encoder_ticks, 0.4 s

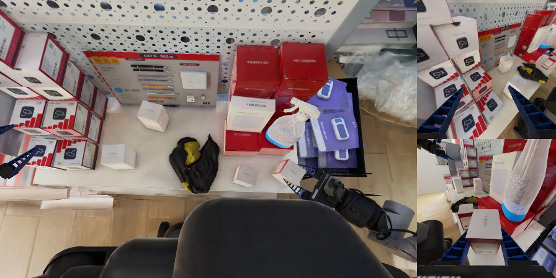R joints -18 -95 83 -105 140 53 91, 245 -243 127, 52 80 -31, 85 -53 6, 52. L joints 51 90 20 -68 5 -72 24, 291 534 270, 75 -52 -42, -57 -82 0, 98. Camera 145 21 838, 28 1 -96, 4 -100 0
1844,966,2987,848,3646,2657,3078,52,2630,3069,2274,1276,2103,1232,2316,98

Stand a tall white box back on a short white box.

2087,906,2784,655,3479,2606,2872,34,2630,3069,2274,1276,2103,1232,2316,99
